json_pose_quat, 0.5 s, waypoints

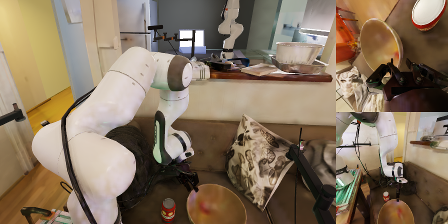R 433 -218 286, -22 -49 -84, 41 74 -53, 49. Camera -282 -255 1072, 87 20 -44, 23 -97 0
{"arm": {"position": [0.433, -0.218, 0.286], "rotation": [0.047, -0.234, -0.931, 0.275], "gripper": 0.049}}

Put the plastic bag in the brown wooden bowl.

{"arm": {"position": [0.463, -0.179, 0.382], "rotation": [0.025, -0.171, -0.946, 0.274], "gripper": 0.048}}
